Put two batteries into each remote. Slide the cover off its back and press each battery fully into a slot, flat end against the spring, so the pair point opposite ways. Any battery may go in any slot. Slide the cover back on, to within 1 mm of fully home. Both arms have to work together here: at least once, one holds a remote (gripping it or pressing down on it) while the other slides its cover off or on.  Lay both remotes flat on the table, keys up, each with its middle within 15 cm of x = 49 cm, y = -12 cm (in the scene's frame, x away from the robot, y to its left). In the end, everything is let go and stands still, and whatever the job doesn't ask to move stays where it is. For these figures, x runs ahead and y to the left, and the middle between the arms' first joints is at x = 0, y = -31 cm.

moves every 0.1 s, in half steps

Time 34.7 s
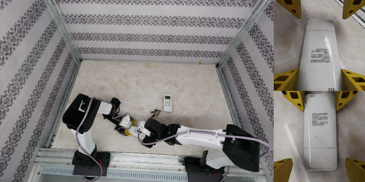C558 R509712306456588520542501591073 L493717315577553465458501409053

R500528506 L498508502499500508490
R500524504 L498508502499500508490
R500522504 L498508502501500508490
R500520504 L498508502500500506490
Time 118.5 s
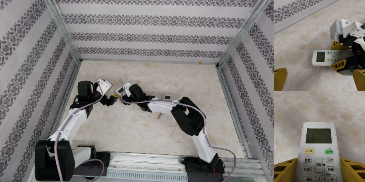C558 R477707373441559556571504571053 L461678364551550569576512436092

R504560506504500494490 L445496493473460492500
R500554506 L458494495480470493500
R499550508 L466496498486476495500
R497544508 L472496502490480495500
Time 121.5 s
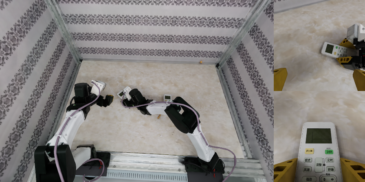C558 R477718373442559557570501571055 L452682362538559571588500453092

R500502500498500500523
R500502500500500500518
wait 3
R500492500
R500488500
R500474500
R502460500
R516442501498506500500
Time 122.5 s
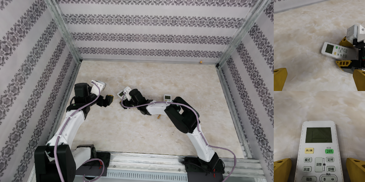C558 R477718373442559557570501571075 L452682362538559571588500453092

R528422500498512498500
R558406500496522498507
R582396501498532500507
R602414498496540500510
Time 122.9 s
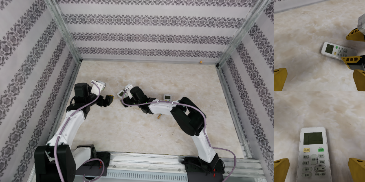C558 R482708372447559561576500566083 L452682362538559571588500453092

R614442495494544498507
R612466497492542497500
R616478493492542497500
R616476491494544498500
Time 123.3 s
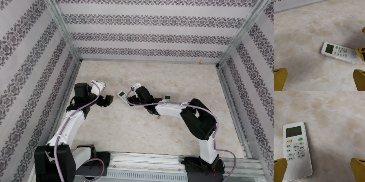C558 R496705372460562568586500551088 L452682362538559571588500453092

R612474489496542500500
R611472487498542502505
R615472485500544502505
R615476483500542500500
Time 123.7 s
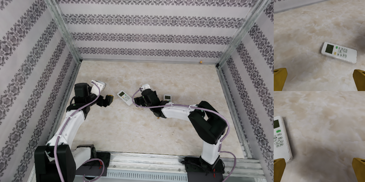C558 R510704369472563573594500535092 L452682362538559571588500453092

R615476481502542500500
R615476479504542500500
R617480475504542500500
R615482473504544502500
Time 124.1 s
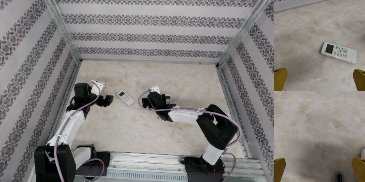C558 R524704366486562577598499519092 L452682362538559571588500453092

R612482471506542502500
R606484471506540502500
R587484478506532502500
R575484481506528502500
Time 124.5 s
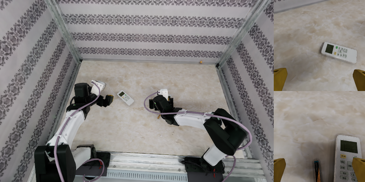C558 R535704362497561579600499504092 L452682362538559571588500453092

R567488482506526502500
R563488482506524502500
R557486486506522502500
R551482489508520501500
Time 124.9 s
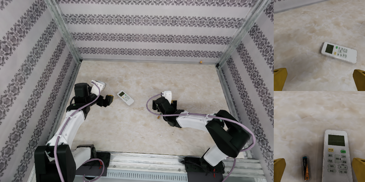C558 R541705360504561579600498497092 L452682362538559571588500453092

R545482489508516501500
R543484489506516502500
R542484491506514504500
R542482491508516503500
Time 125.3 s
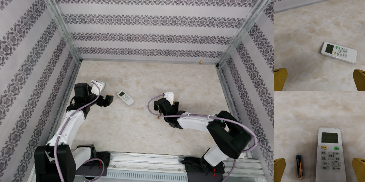C558 R544706359507561579600497493092 L452682362538559571588500453092

R540484491508514503500
R534482494508512503500
R528480498508510503500
R526476498508510503500
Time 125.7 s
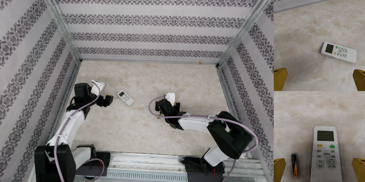C558 R546706358509560579600497492092 L452682362538559571588500453092

R524476498506510504500
R524478498506510504500
R524480498506508504500
R522484497504508502500
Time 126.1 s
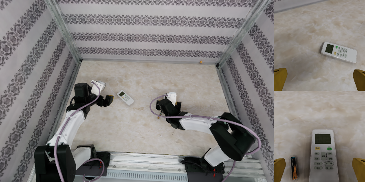C558 R547704359509559580599499489092 L452682362538559571588500453092

R514494497
R506500498
R504504496
R502504496
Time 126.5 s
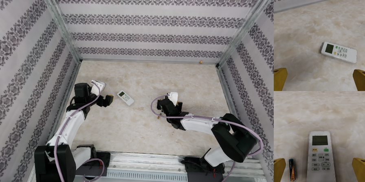C558 R549703359511557581599500487092 L452682362538559571588500453092

R502504496
R502504498
R502504498
R500504498
R500504498
R500504498
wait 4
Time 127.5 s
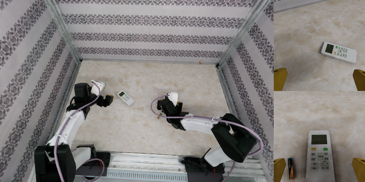C558 R549703358511558581599499487092 L452682362538559571588500453092

hold
R500504504
R500508506
R501520516500498500490
R504530526500498500490
R500544532500496500486
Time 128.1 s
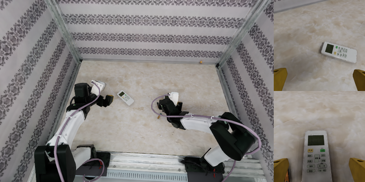C558 R551706360514559580599498485081 L452682362538559571588500453092

R494546534502492502491
R486530529504492504495
R484526525504492506500
R483524519504492506500
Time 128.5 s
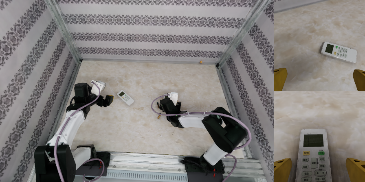C558 R552711362514559580599497485074 L452682362538559571588500453092

R485528519504492506500
R487528515504492506500
R487526511504492504500
R487524509502494504500
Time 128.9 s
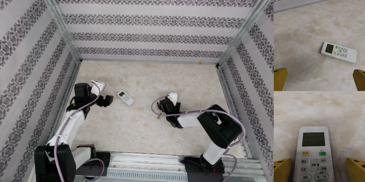C558 R552714363513559580599497486074 L452682362538559571588500453092

R485522509502494504500
R487520509502494504500
R487520509502494504500
R486516507502494504500
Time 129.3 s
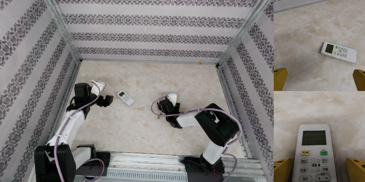C558 R552716364513559580599497486074 L452682362538559571588500453092

R488514507502494504500
R488512505502494504500
R488512505502494504500
R488512505500494504500
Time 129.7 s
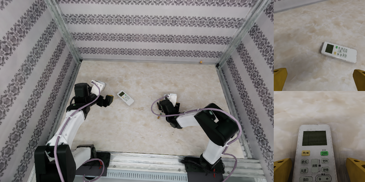C558 R552716364513558580599498486074 L452682362538559571588500453092

R488514505500494502500
R490510505
R494506502
R496506500
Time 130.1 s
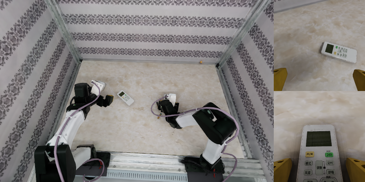C558 R550717365510557581599500488074 L452682362538559571588500453092

R500506498
R502506498
R502506496
R502506496
R502506496
R502506496
R502506496
R502506496
R502506496
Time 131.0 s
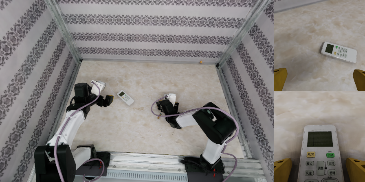C558 R550717365510557581599500488074 L452682362538559571588500453092

R502506498498500498463 L506498502502504502500
R502506498498500498463 L510498503506508502500
R502494498500500500481 L523496509512516503500
R502484498500500500486 L535492512518524505500
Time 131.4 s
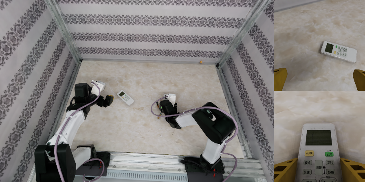C558 R550718365510558581599499489053 L452683362539559570588500452092

R500464498500500502485 L551486517529536508500
R500444498500500504485 L563476520537544510500
R492426502501498512490 L569472520543550511500
R481410509505498522490 L571468518547550511500
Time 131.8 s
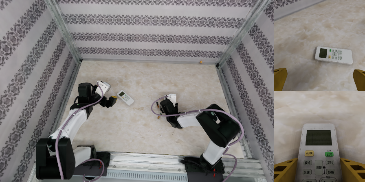C558 R551716362509562578599497490053 L460683363549554568578508438092

R465406520508496538490 L571466514549550511500
R454408527511496551490 L573464509551552511500
R446414529512496561490 L572464505553550509500
R440416528512494565490 L572464501555550509500
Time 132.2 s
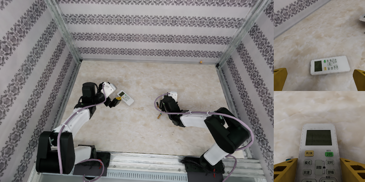C558 R547711362497565576599513493053 L469682364561545565562522425092

R434412528512492569490 L570466496555550509500
R430404528513492573490 L570464494555550509500
R428398531515490575490 L567464490557548506500
R426390531517488577490 L567466484557548506500
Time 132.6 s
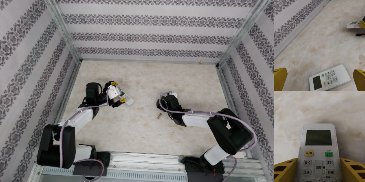C558 R541711361481567572594533494053 L476680363572537559547537420092

R424386529519486579490 L565468478557546506500
R424382527519486579490 L565466476556546504500
R427384521517484579490 L562468472558546504500
R431390512517482577490 L560470470558544504500
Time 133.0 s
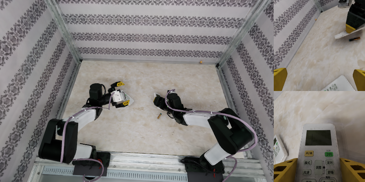C558 R533707362460561568581558496053 L485679360582527550530554422092

R436394504515478575490 L558472464558544502500
R438400498513476573490 L558472460558544502500
R439398494511474571490 L553474457558542500500
R443400488508472570490 L551476455560542500500
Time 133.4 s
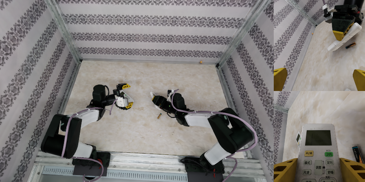C558 R526701359437547562560580499053 L493677355591518537513573433092

R447400479506468568490 L549478451560542498500
R452398473504464566490 L547480451560540498500
R458392465504462562490 L545480445560540496500
R461388458506458560490 L541482443560540496500
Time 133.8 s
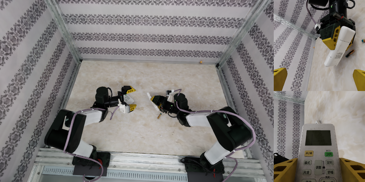C558 R521696356422535551540591499053 L498677349596512526504585447092

R469390448504456556490 L538484441560538494500
R474390442503452554490 L536486440560538494500
R482398439503452546490 L532488440556536492500
R486406439505454540490 L525488446552532493500
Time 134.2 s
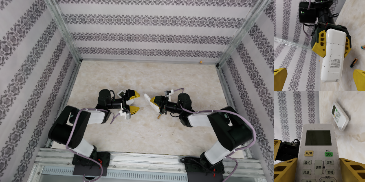C558 R518687348407518532518598496053 L504676341599505509498595470092

R490416442506460534490 L521490453546528493500
R493430458510470525490 L514492465534520494500
R498436464511474521490 L512494467528516494500
R500442470511478519490 L510496471524514496500
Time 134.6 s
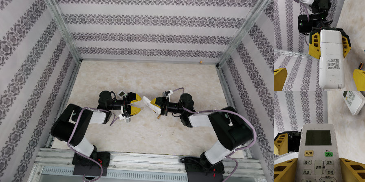C558 R517682342402510519509599494053 L505675337600502501499599484092

R502446470511480517490 L512498471522514497500
R502450472511480515490 L512500473520514497500
R502452474511482515490 L510500475520512497500
R504452474511482513490 L510502475518512497500
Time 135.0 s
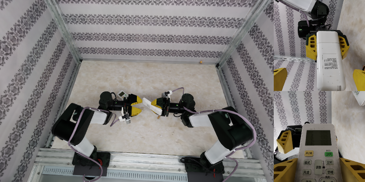C558 R517680339401506511505600493053 L506675335600501497499600491092

R504454474511484513490 L508502475518512497500
R505458478511486511490 L509502479514510497500
R503460484513490511490 L507502484512508497500
R503462490515492509490 L505502486508506499500
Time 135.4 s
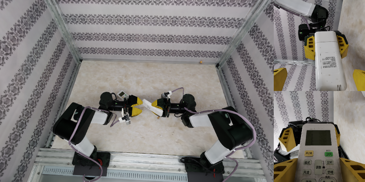C558 R517679336400504507504600491053 L507675333600500494500600496092

R504464494515496509490 L505502488506506500500
R502466494514496507490 L505502488506504500500
R502466496514496507490 L505502488
R502470496514498507490 L503502490
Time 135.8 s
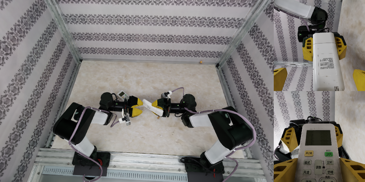C558 R517677336400503505502600492053 L507675332600500492500600497092

R502472498512498505490 L502500496
R502478498510500505490
R500484500506500504490
R500486500
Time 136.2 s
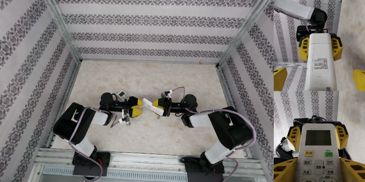C558 R518675335400500505500600496053 L507675332600500492500600498092

R500492500
R500494500
hold
hold
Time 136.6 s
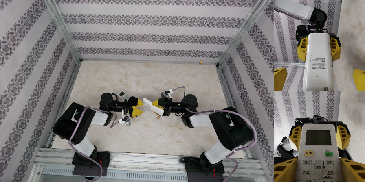C558 R518674335400500505500600497053 L507675332600500492500600499092

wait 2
L504500504
L506498508
L513498517498502498500
L520496527
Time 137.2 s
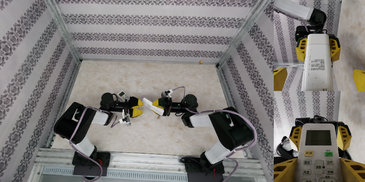C558 R518674335400500505500600497053 L508676332600500491500600498092

L524494535498500498496
L522486533
L518488531
L516492529
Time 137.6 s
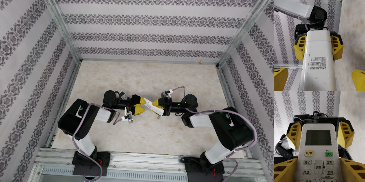C558 R518674335400500505500600497053 L511676335599499489501600500089

L516494529
L516496531494496500500
L512496527494496500500
L512498525494496500500
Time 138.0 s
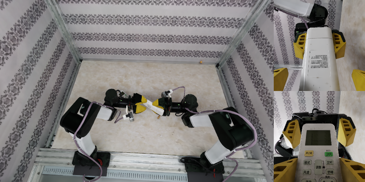C558 R518674335400500505500600497053 L512675337599499488501600501089

L511498523492496501500
L509498523492496501500
L507496522492496501500
L505496518492496501500
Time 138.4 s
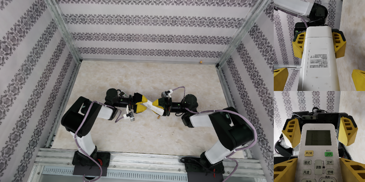C558 R518674335400500505500600497053 L513675337599499488501600501089

L505496518494496500500
L505498518494496500500
L505498518494496500500
L503498516494496500500
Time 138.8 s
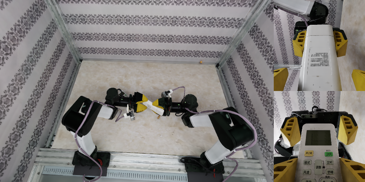C558 R518674335400500505500600497053 L513675338599499488501600500089

L501500512494496500500
L501502508496496502500
L501502508
L500502506
